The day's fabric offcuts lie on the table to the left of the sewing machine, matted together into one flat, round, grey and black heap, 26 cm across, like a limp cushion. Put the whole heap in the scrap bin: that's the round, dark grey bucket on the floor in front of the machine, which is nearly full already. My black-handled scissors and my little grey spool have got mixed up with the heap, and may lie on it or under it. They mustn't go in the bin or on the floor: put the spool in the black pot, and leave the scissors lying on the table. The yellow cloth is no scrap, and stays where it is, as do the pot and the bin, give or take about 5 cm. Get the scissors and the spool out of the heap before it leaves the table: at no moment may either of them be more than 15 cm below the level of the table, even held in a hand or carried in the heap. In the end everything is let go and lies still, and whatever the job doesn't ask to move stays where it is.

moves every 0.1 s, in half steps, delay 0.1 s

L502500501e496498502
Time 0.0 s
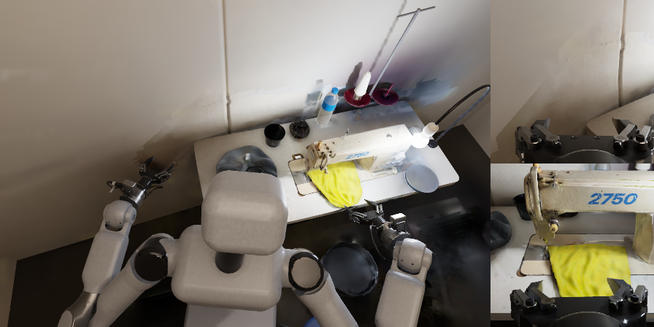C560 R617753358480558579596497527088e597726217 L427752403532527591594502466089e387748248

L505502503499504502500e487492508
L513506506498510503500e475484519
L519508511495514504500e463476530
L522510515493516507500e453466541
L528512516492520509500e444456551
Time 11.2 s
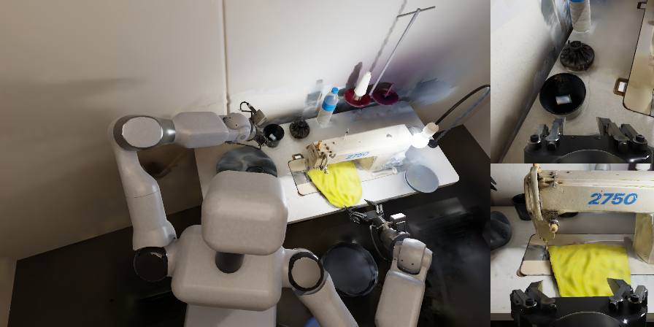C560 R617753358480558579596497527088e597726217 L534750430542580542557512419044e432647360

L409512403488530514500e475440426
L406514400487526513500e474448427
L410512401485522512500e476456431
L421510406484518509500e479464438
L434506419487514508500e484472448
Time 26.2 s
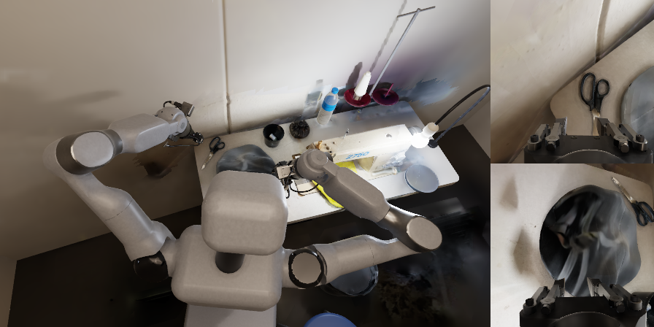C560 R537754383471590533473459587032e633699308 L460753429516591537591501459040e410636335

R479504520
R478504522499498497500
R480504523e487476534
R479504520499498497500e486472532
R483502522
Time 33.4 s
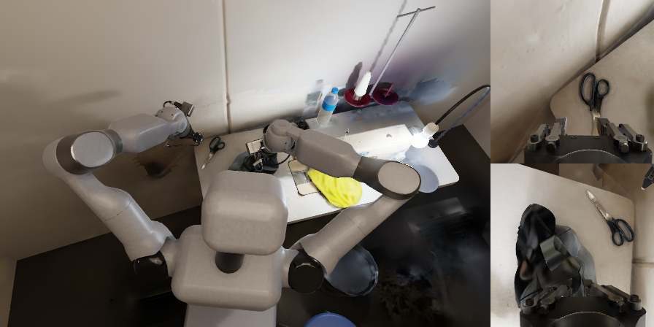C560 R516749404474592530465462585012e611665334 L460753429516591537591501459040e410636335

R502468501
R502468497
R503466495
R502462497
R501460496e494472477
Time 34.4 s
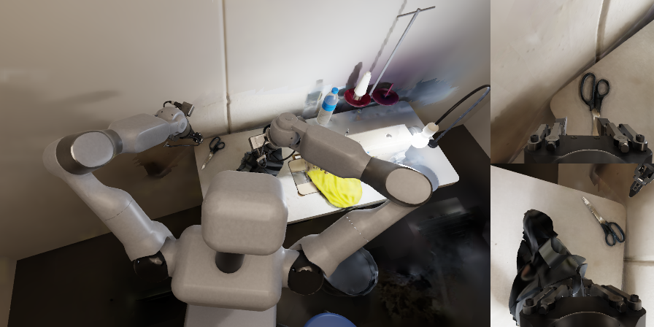C560 R518737401474592531465461585012e610655326 L460753429516591537591501459040e410636335

R498492503
R498492503
R498492503
R497494501
R497496501
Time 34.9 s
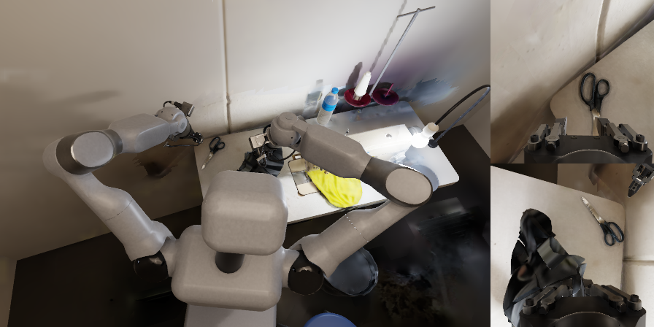C560 R518737401474591531465461585012e610655326 L460753429516591537591501459040e410636335

hold
hold
hold
hold
hold
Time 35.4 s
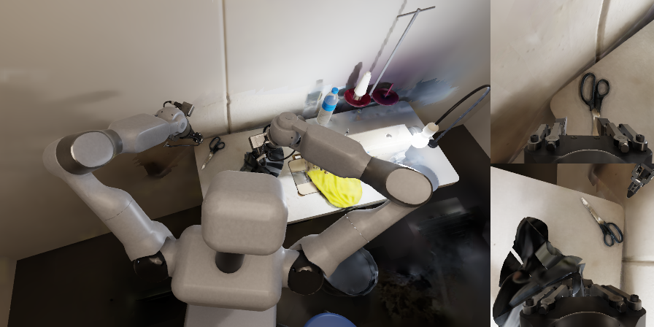C560 R518736401474591531465461585012e610655326 L460753429516591537591501459040e410636335

hold
hold
hold
hold
hold
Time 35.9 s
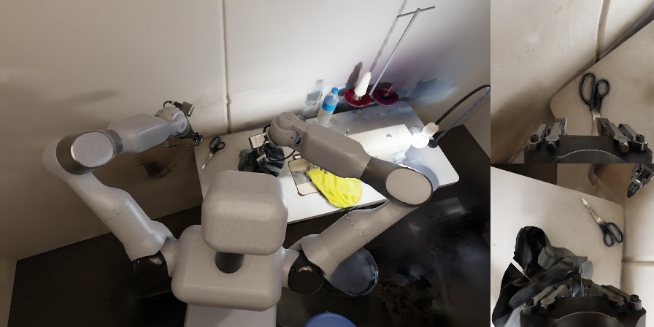C560 R518736401474591531465461585012e610655326 L460753429516591537591501459040e410636335

hold
hold
hold
hold
hold
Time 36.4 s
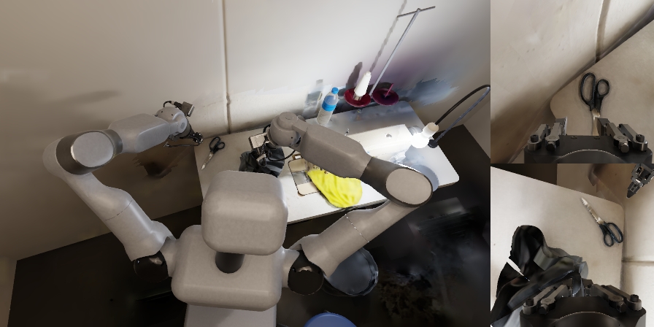C560 R518736401474591531465461585012e610655326 L460753429516591537591501459040e410636335

hold
hold
hold
hold
hold
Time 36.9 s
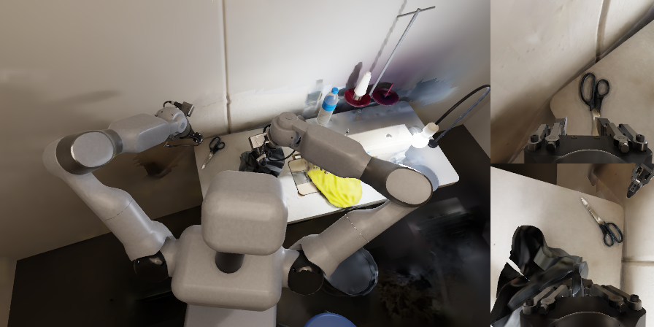C560 R518736401474591531465461585011e610655326 L460753429516591537591501459040e410636335

hold
hold
hold
hold
hold
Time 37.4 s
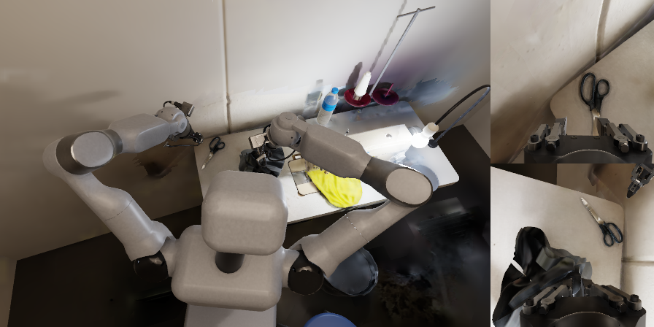C560 R518736401474591531465461585011e610655326 L460753429516591537591501459040e410636335

hold
hold
hold
hold
hold
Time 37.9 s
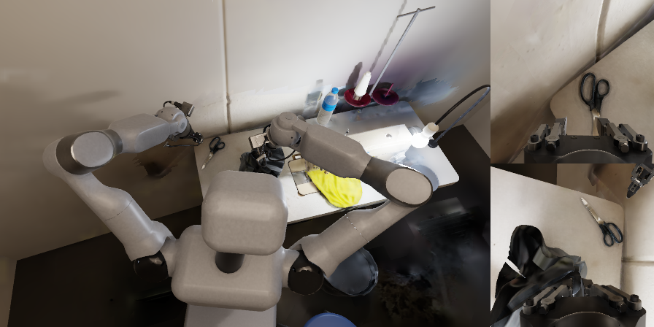C560 R518736401474591531465461585011e610655326 L460753429516591537591501459040e410636335

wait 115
R503500488498502499491
R506500477496502499491
R507500468
R507500468496500499491e500484478
R508500467494502498491e496478478
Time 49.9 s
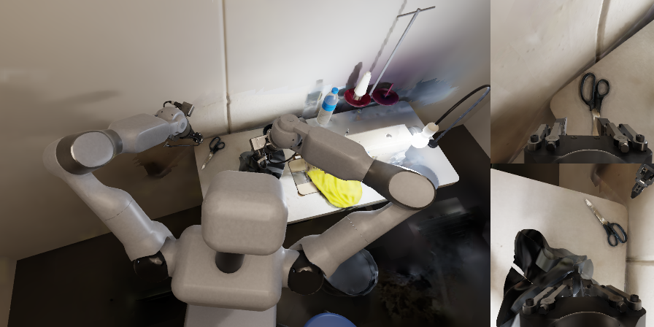C560 R519736397474592529466463586011e611655324 L460753429516591537591501459040e410636335

R509500472495502497491
R507502471
R507502468494502498491
R506502477e495484482
R506502480e495480479
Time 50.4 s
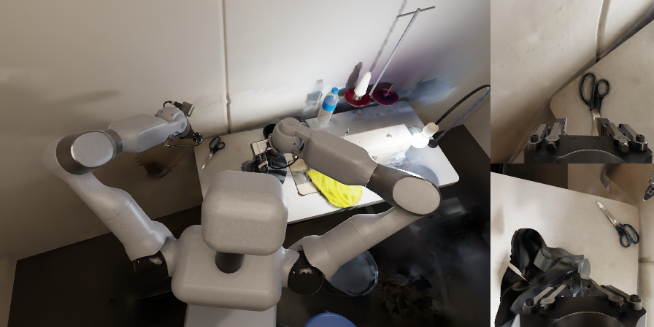C560 R520736390475593526467467588011e612652319 L460753429516591537591501459040e410636335

R508500477497500498491
R508502470494500498491
R508502470494502498491
R508502467496502499491e498484474
R507500468496500499491e496480471
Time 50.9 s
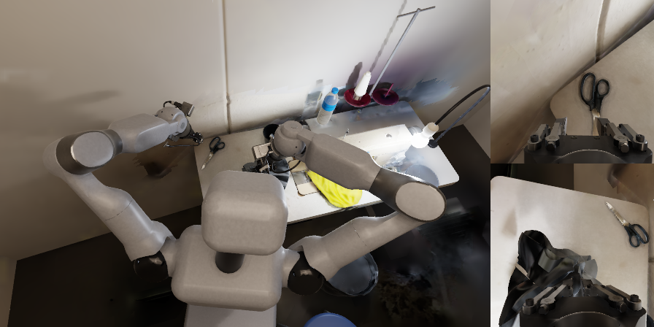C560 R521736384476594523467470590011e612650315 L460753429516591537591501459040e410636335

R510500471494500498491
R508502470494502498491
R506502480
R507502478496500499491e493482478
R511502473494502498491e492480473
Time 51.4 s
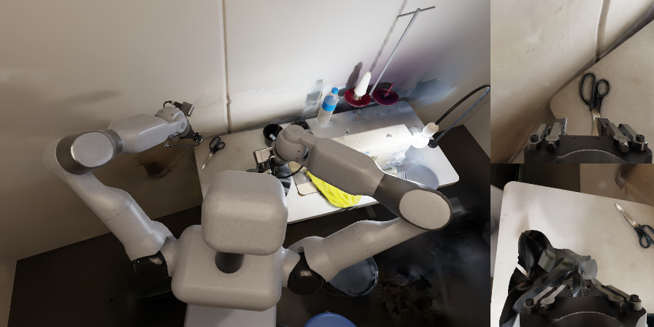C560 R523735377476595519468474591010e612648310 L460753429516591537591501459040e410636335

R515502474
R515502471494502498491
R514502468493502500491
R513502470494502498491e496486471
R514502468494502498491e492482468
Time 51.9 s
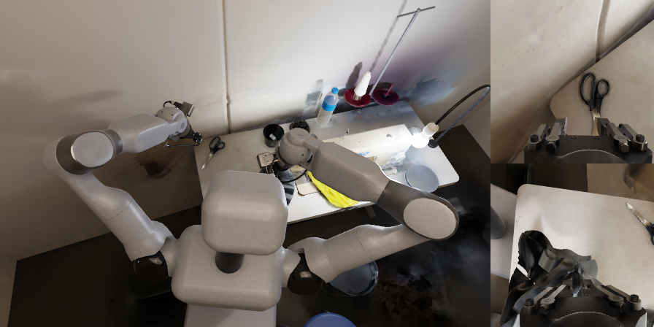C560 R526735371477596515469478593010e613646305 L460753429516591537591501459040e410636335

R515502471494502498491
R509502482
R511502483
R516502477498504499491e498492467
R519502472496508499491e495488461
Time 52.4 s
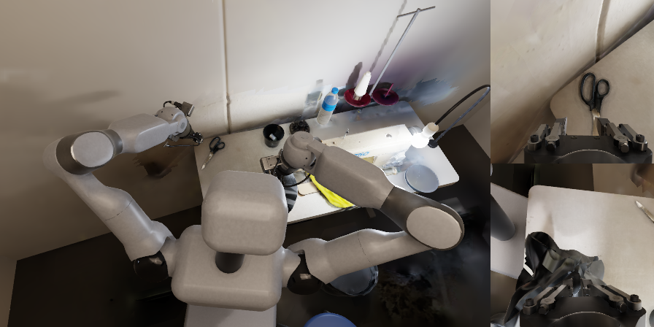C560 R528735365477597513471481594010e613645299 L460753429516591537591501459040e410636335

R520502475497508498491
R520502475497506498491
R519502472496506499491
R521502473496506499491e498494463
R520502475496506499491e491488460
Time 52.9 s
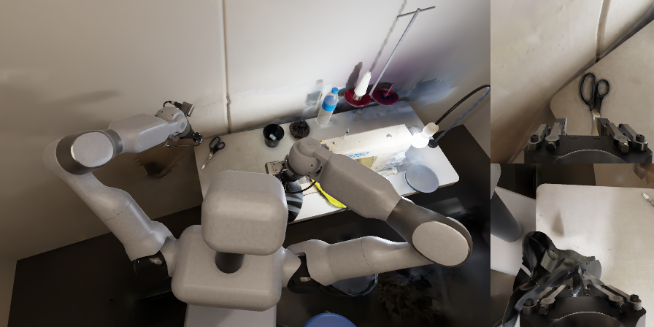C560 R532735360479597511476483596010e614645292 L460753429516591537591501459040e410636335

R522502478498508499491
R523502480498510499491
R524502478498510499491e496498459
R524502478498510499491e490492454
R526502479498510499491
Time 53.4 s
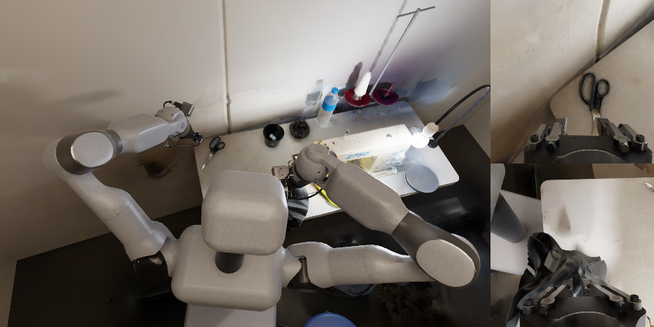C560 R538735354480597512483485597010e613645281 L460753429516591537591501459040e410636335

R523502480498510499491
R523502480498510499491e487494455
R523502480498510499491e477486451
R527502482498512499491
R527502482498510499491
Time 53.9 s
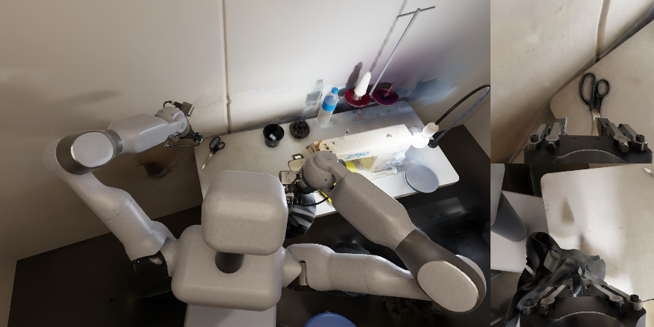C560 R544735350481597513492486599010e611644270 L460753429516591537591501459040e410636335

R527502482498510499491e479492457
R527502482497510501491e469484453
R528502483498510499491
R527502482498510499491
R527502482498510499491e474494461
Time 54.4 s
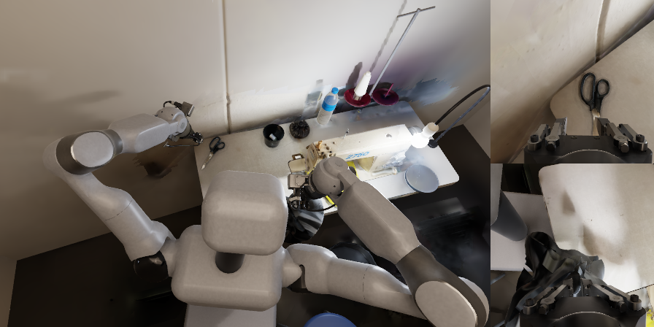C560 R551735346483598513500486599010e608644260 L460753429516591537591501459040e410636335

R527502482497510501491e466488460
R519502489498508499491
R518502488498508499491
R522502486497508501491
R526502483497510501491e469494467
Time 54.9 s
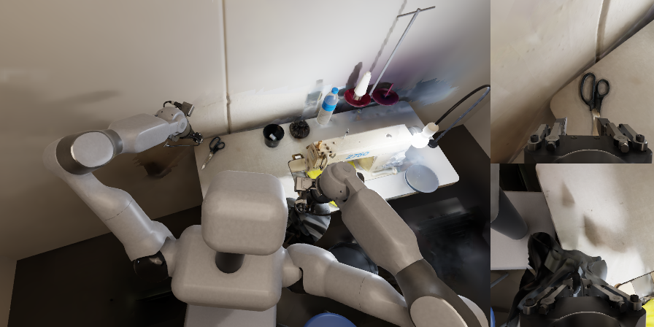C560 R556735343484598514507487599010e603644252 L460753429516591537591501459040e410636335

R526502483498510499491e463488465
R530502484498512499491
R528502483498510499491
R526502483498510499491
R526502483498510499491e472496474
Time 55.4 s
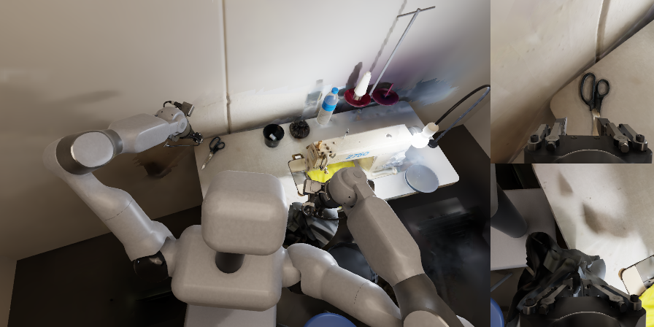C560 R563735340486598514516488598010e598644245 L460753429516591537591501459040e410636335

R518502488497506501491e473492482
R518502488497506501491
R523500487499510502491
R529500488500512500491
R529500488498510499491
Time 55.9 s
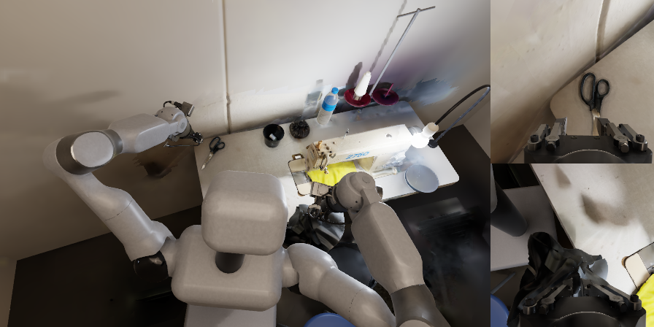C560 R568736337487598514523489597010e593644240 L460753429516591537591501459040e410636335

R529500486498510499491e471492483
R529500486500510500491e466492482
R528500487500510500491
R529500488498510499491
R520500492498508499491
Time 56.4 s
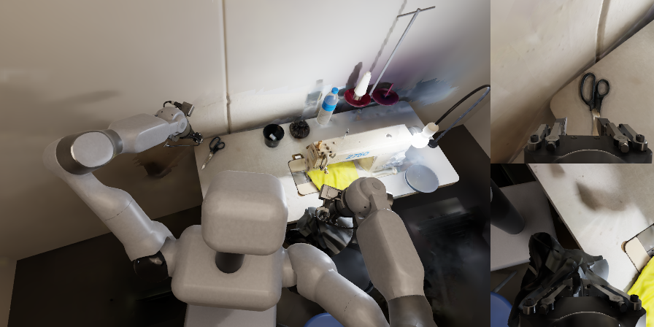C560 R574736334488598515529489595010e588644235 L460753429516591537591501459040e410636335

R520500492
R524500490500506500491e472492491
R529500488501508498491e466488489
R531502490501508498491
R528502490501508498491
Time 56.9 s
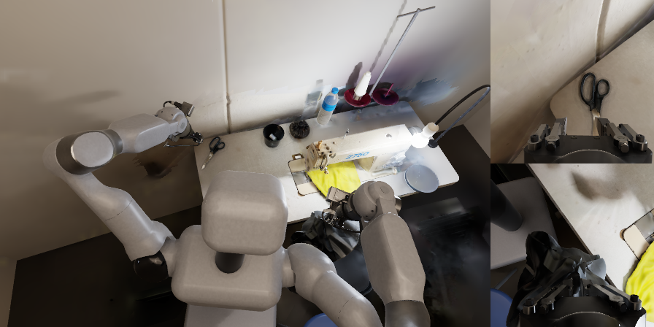C560 R581736332490598516534489593010e583643233 L460753429516591537591501459040e410636335

R528500490501508498491
R531500490501506498491e476490496
R531500490500506500491e474488499
R522500493498506499491
R522502493499506497491
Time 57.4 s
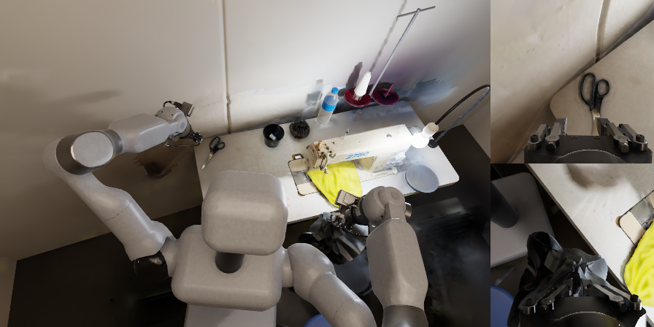C560 R587736330492598517539487591010e579642231 L460753429516591537591501459040e410636335

R526502491499506497491
R530502491501508498491
R530500491501508498491e481492499
R531500490501508498491e479488503
R531502490500508500491
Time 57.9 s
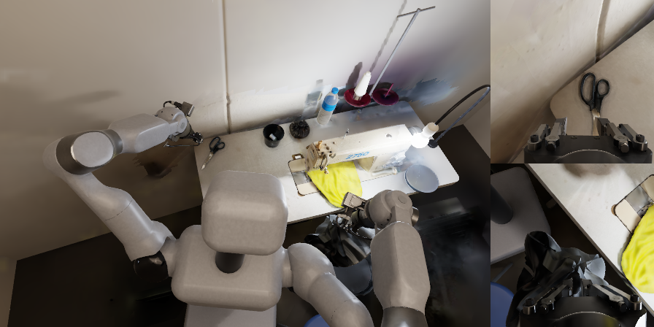C560 R593737328495598518542486590010e576642230 L460753429516591537591501459040e410636335

R533504491500506500491
R533502491499506497491
R519500493
R519500493501506498491
R527502492501508498491
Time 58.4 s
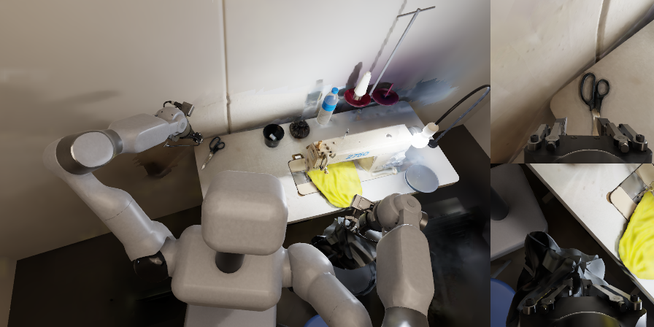C560 R600737326497598518546485588010e575641230 L460753429516591537591501459040e410636335

R532502492501508498491
R532502492501506498491
R532502492501506498491
R530500491501508498491e495494504
R530500491501508498491e495494504
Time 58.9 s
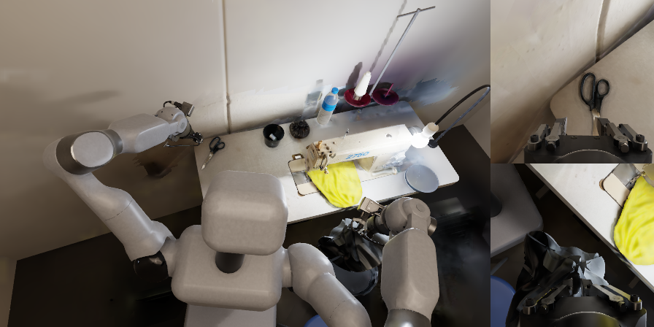C560 R607738325499598519551484585010e575641230 L460753429516591537591501459040e410636335

R531502490500506500491
R522502493
R521502495498506499491
R526504491499506497491
R531504490501508498491
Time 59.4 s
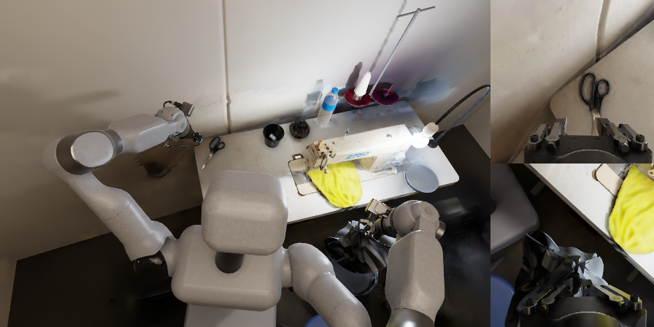C560 R613738323501598520554483582010e575641230 L460753429516591537591501459040e410636335

R530502491501508498491
R532502492501506498491
R531504490501506498491
R531504490501508498491
R530502491501508498491
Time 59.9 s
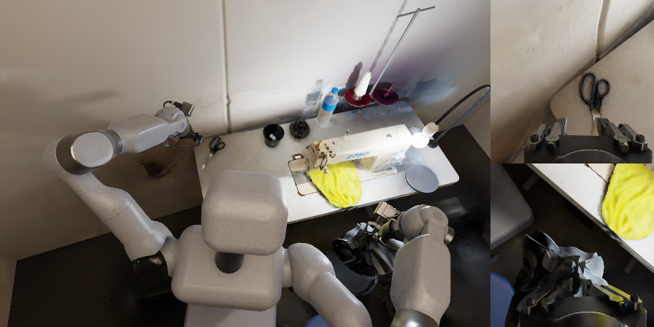C560 R620739321504598520558481579010e576641230 L460753429516591537591501459040e410636335

R521502495
R521504495498506499491
R526508493499506497491
R530512491499508497491
R528512490501508498491
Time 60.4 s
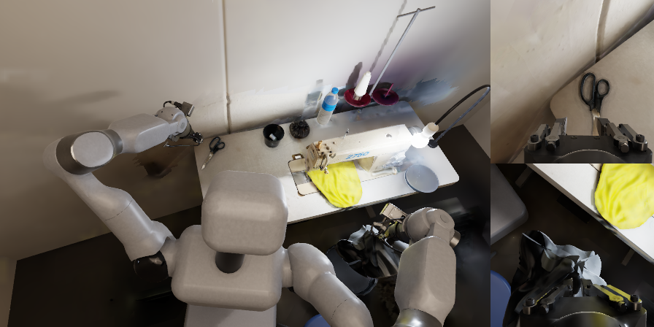C560 R626740320506598521561480577010e577641231 L460753429516591537591501459040e410636335

R530510491501508498491
R530510491501508498491
R530510491501508498491
R530510491499508497491
R519506493498506499491
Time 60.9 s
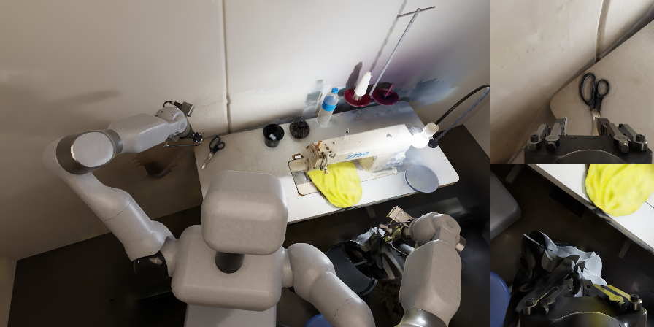C560 R632743319509597522565478573010e579642231 L460753429516591537591501459040e410636335

R516512494500506500491
R521518495501508498491
R523520494501510498491
R523520494501510498491
R523520494501510498491
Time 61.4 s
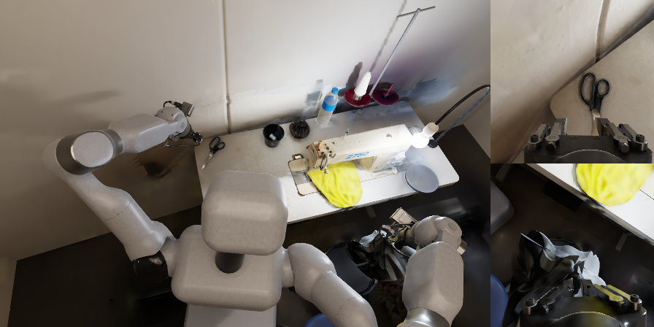C560 R638746318512597522570476568010e582642232 L460753429516591537591501459040e410636335

R523520494499508497491
R524520492499508497491
R524522492501510498491
R516514494500506500491
R512514496500506500491
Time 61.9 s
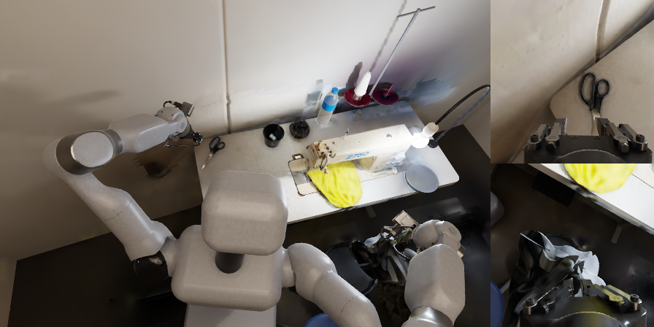C560 R643751318515596522574474562010e585644233 L460753429516591537591501459040e410636335

R514520497501508498491
R514528497501508498491
R511528498501508498491
R511528498501508498491
R509528497500508500491
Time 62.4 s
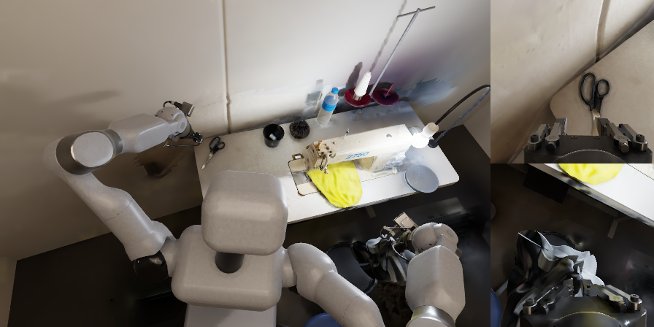C560 R647757318518596523577472557010e588645234 L460753429516591537591501459040e410636335

R509528497500508500491
R512528496501508498491
R508518496501506498491
R504518498500506500491
R504524501500506500491
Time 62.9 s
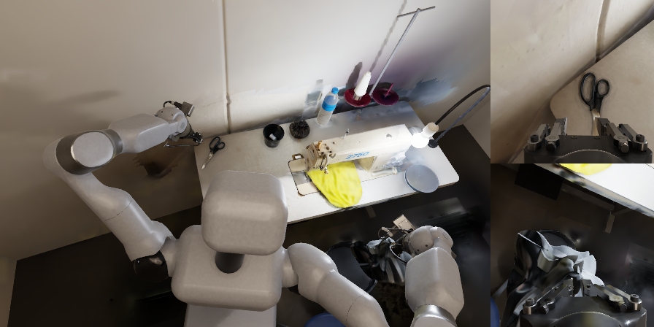C560 R650762318520595522580471553010e592647235 L460753429516591537591501459040e410636335

R504530501500506500491
R506530499501508498491
R506530499501508498491
R503530499500508500491
R504530501501508498491
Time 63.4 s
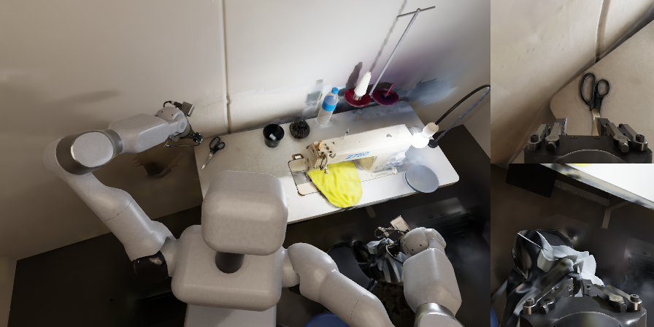C560 R652769319523595522582469548010e596649236 L460753429516591537591501459040e410636335

R504530501501506498491e515498517
R501520498e507490519
R502522497500504500491
R507526497501508498491
R505530496500508500491
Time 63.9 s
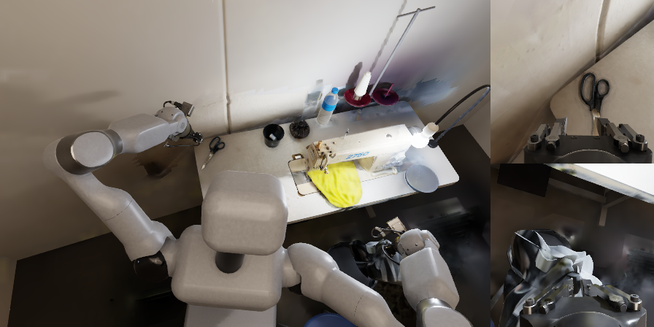C560 R653775320526594522584467542010e600650239 L460753429516591537591501459040e410636335

R504528501500506500491e517498521
R507530500501508498491e517494526
R508530496499508497491
R506532494500506500491
R505530496500506500491
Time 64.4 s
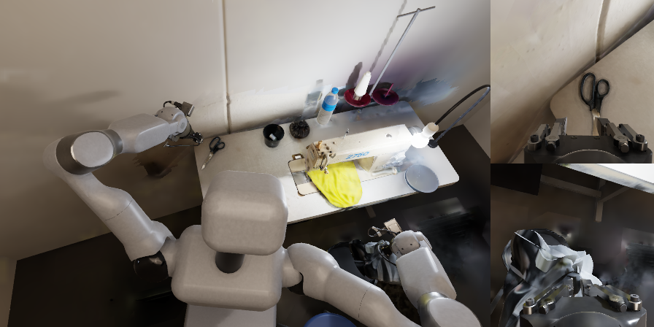C560 R655782321528593522586465537010e605652243 L460753429516591537591501459040e410636335

R507518497e512494522
R506518499501506498491e511490527
R508524498499506497491
R505530496500506500491
R508530496500508500491
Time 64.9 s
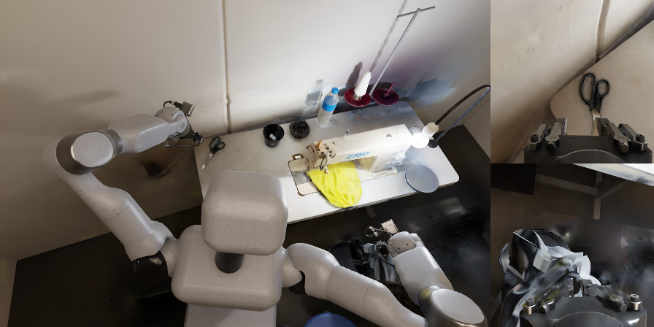C560 R656789322530593522588464532010e609653247 L460753429516591537591501459040e410636335

R509528497501508498491e518504527
R507528500501508498491e519500532
R508530496499506497491
R508528498499506497491
R506518494
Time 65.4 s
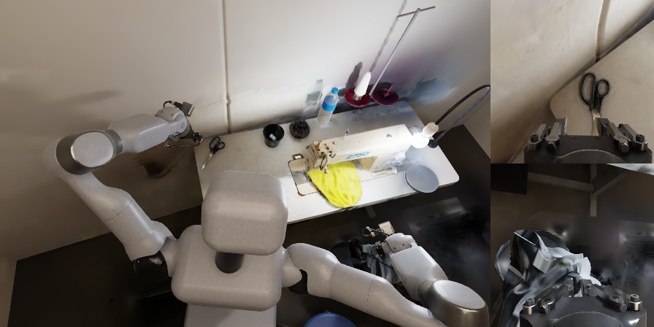C560 R658796322532592521589463526010e614656252 L460753429516591537591501459040e410636335

R507518497500504500491e512500522
R508524498501506498491e515502527
R507530497498506499491
R507528497498506499491
R508528496499508497491
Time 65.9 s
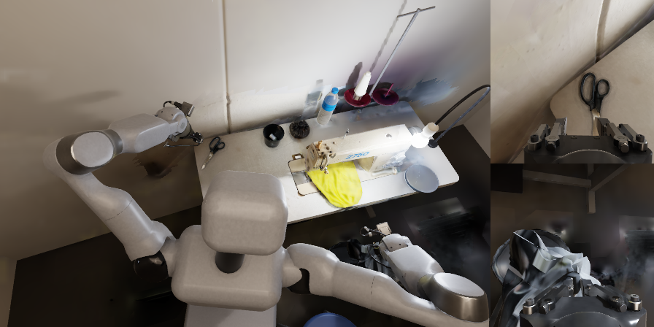C560 R659802323534592520590462522010e618659257 L460753429516591537591501459040e410636335

R508530496501508498491
R507530497501506498491e517512526
R508528498501506498491e516510530
R505518496
R507516497
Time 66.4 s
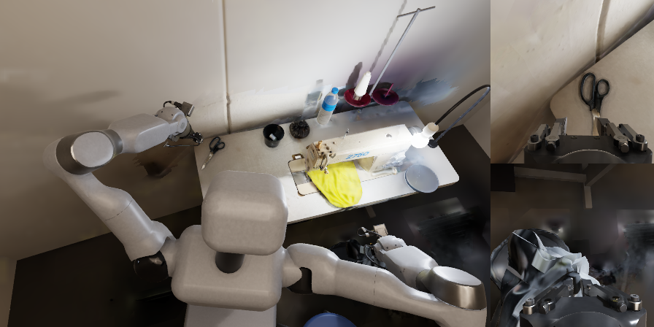C560 R660809323536591519591461516010e622663261 L460753429516591537591501459040e410636335

R508522498498504499492
R505530496
R505530496498504499491
R508528496e513516523
R508530496500504500492e514516526
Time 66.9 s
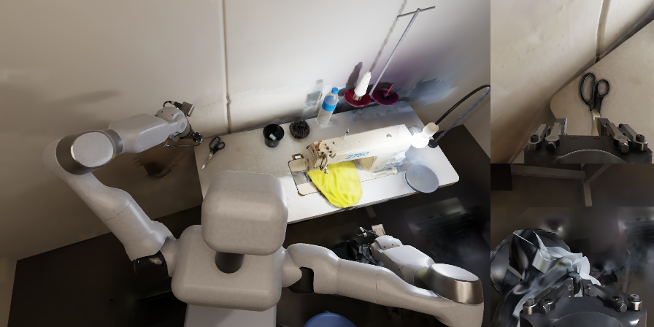C560 R661815324537591518591461514010e626668264 L460753429516591537591501459040e410636335

R509528497
R508528498498504499492
R507518497
R504520493
R507524493498504499492
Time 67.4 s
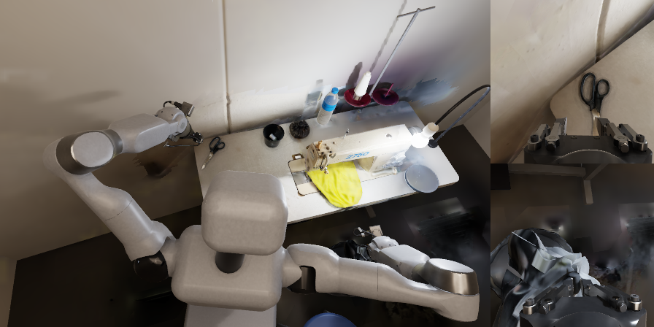C560 R661821325537591518591461512010e628672268 L460753429516591537591501459040e410636335

R504530493
R508528496498504499492
R508530496498504499492
R506530494500504500492
R507530493500504500492
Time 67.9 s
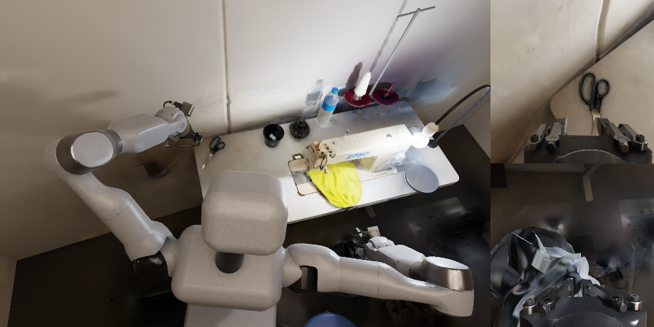C560 R662828325538591517591461509010e631679270 L460753429516591537591501459040e410636335

R507528493498504499492
R504518493
R504518493497504501492
R507524493
R506530494498504499492e508522520
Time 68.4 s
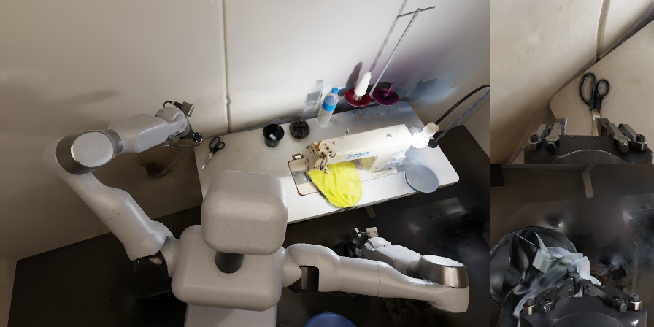C560 R663835326538591515592461506010e633684273 L460753429516591537591501459040e410636335

R509530494
R507530497498504499492
R508528498
R507526497500504500492
R508526496
